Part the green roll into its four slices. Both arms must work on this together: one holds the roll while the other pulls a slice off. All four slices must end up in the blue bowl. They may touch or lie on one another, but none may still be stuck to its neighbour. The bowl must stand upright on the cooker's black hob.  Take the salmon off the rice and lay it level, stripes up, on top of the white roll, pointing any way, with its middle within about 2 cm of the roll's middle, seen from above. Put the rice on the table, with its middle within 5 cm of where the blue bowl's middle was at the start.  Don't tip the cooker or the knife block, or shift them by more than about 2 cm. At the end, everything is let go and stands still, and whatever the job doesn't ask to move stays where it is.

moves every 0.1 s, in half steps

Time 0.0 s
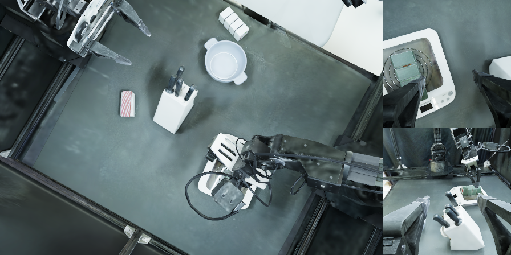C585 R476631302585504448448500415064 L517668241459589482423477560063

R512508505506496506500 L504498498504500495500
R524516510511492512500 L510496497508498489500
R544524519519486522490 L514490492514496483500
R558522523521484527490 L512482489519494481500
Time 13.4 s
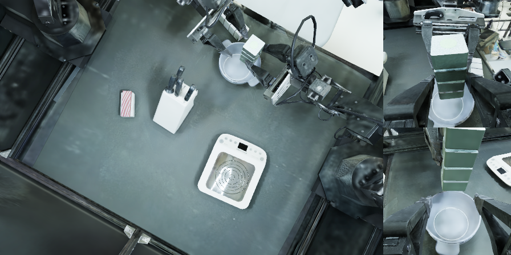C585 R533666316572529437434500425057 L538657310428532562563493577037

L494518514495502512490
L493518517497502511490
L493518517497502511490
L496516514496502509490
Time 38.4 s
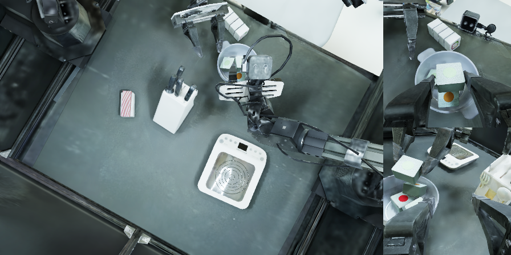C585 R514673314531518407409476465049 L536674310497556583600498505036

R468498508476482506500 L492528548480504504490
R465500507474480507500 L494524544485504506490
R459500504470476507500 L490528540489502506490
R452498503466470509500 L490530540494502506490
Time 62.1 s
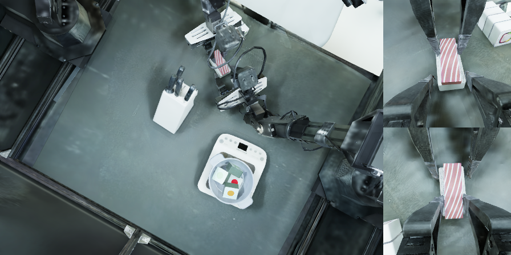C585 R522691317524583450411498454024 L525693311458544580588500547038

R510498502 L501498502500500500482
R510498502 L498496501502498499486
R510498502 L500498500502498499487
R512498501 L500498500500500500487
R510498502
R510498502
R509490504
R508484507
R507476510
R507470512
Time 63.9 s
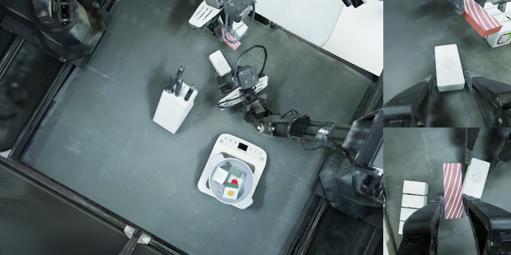C585 R526680332539584464435498424024 L526693312458544580589500546046

R529472589502452495490 L497500499502498499513
R528478587503456494490
R524484571502464492490 L505492488
R521490557502470492490 L508486477
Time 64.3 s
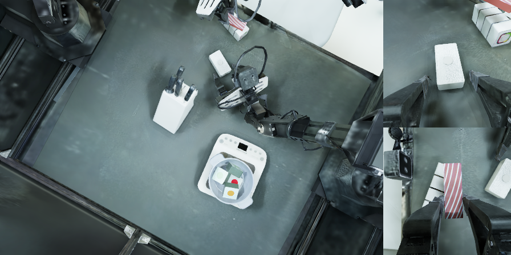C585 R529680344547584474454499411024 L526693311459544580588499547053

R514488538502480495490 L513466466
R508488523502488495490 L517448459
R507488517503494496490 L516432457
R506488515501494497490 L518432461
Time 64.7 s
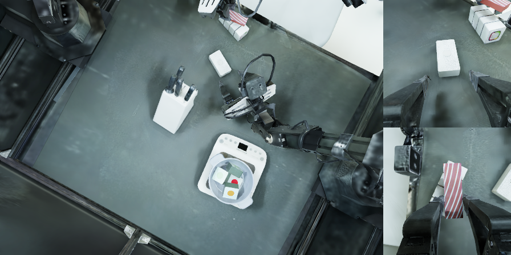C585 R530680346549584477459499409024 L530686304458544580588498547053

R506486515 L515442469
R508486514500496496490 L510450476
R507486512 L508458482
R506486508 L505460484
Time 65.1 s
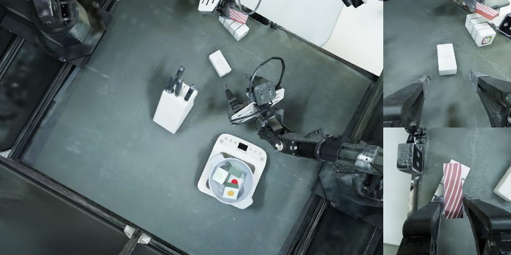C585 R530680347549584478461499408024 L532679299459544580588498547053

R505488504 L504468486
R506488503 L502474490
R506490503 L502478490
R503494501 L502478492
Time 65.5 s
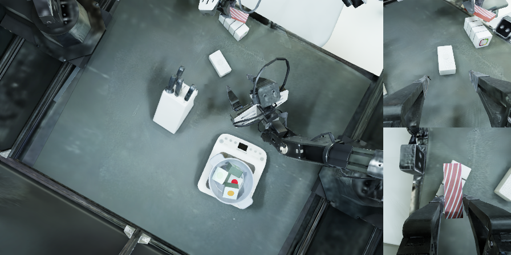C585 R530679347550584478461499408024 L533676298459544580588499547053

R503494501 L500476491
L500476491
L498482492
L498486496
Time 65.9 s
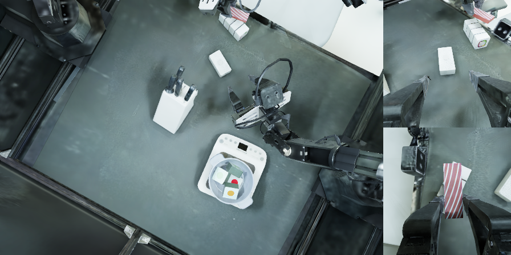C585 R530679347551584478461500408024 L534673297459544580589499547053

L498492496
L497492499
L497492499
L497492499
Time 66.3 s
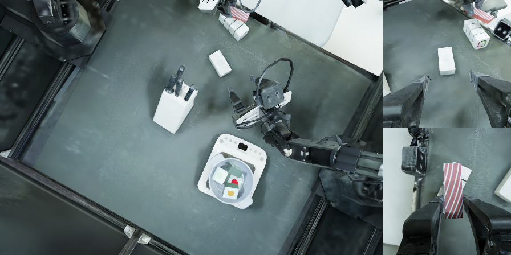C585 R530679347551583478461500408024 L534673297458544580589499547053

L496494500
hold
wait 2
R504512498
R504524498
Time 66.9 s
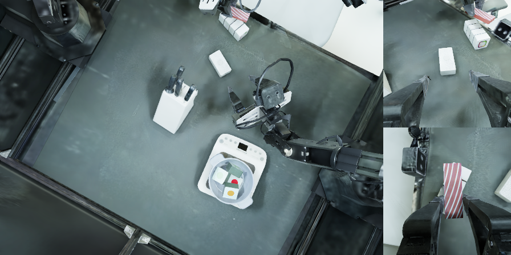C585 R531679347551583478461500408024 L534672296458544580588499547053

R504538498
R503548496
R497552495
R494550492
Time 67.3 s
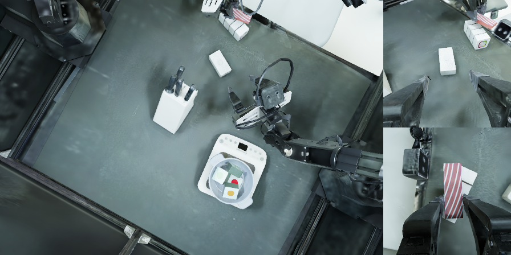C585 R533683348553582479461502408024 L533672296458544580588499547053

R489540492
R486532491499500507490
R486526491499500507490
R486524491499500507490
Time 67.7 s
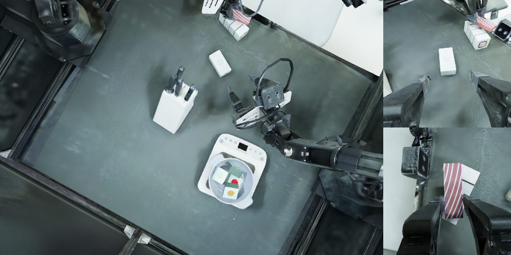C585 R533684348553582479461502408024 L533672296458544580588499547053

R486524491498500505518
R486524491498500505518
R489518492498500505513
R494510494
